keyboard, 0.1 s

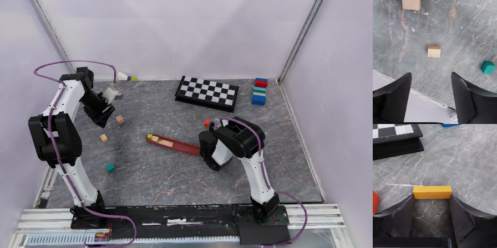R 184 886 575, 56 11 82, 83 -1 -56, 55. L -369 777 558, 18 97 17, 65 1 -76, 59. Camera 906, 0 82 57, 100 0 0

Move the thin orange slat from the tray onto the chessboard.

R> f1 x10 L> x1
